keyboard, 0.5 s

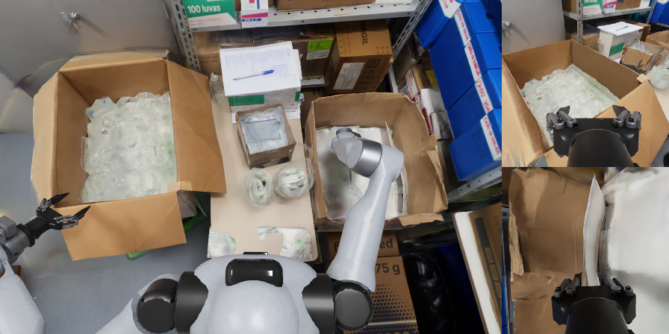R 557 1271 456, 80 60 -2, -60 80 -3, 34. L -570 1027 244, 41 60 69, 87 -4 -49, 90. Camera 1307, -2 95 33, 100 2 0

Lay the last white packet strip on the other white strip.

R> d18 f14 w1 k1 j14 x11
